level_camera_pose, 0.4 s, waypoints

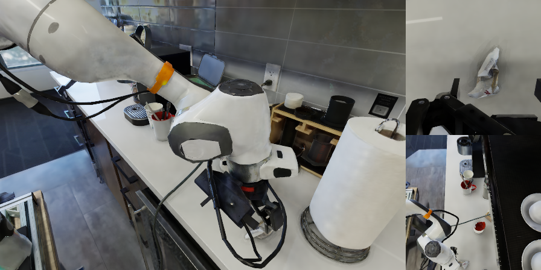R 130 445 318, 21 98 1, -54 10 83, 88. Camera 530, 0 54 84, 100 0 0
R533611329521598501446510583088

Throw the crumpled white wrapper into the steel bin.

R537622330521598501444511582088
